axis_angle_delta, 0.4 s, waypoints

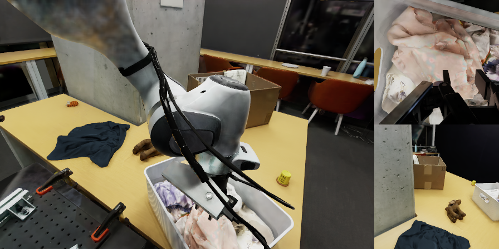R 456 -340 181, -2 -1 -100, 16 99 -2, 39. Camera 173 -428 619, 74 42 -53, 53 -84 7

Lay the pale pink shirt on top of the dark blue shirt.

position: 1.3 -1.9 -1.1; rotation: 0.44 -0.74 -0.50 1.2; gripper: 4.0
